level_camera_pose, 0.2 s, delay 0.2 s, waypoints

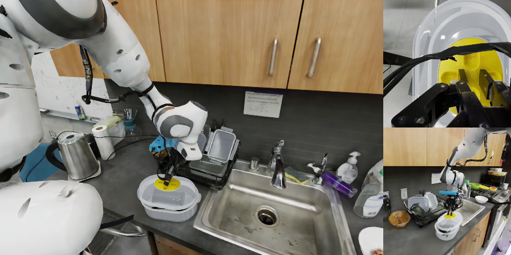R -129 545 567, -42 91 -8, 18 17 97, 24. Camera 697, -3 47 88, 100 6 0
R468636392458591492518517597024

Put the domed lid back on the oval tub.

R468639393460591494522516596001
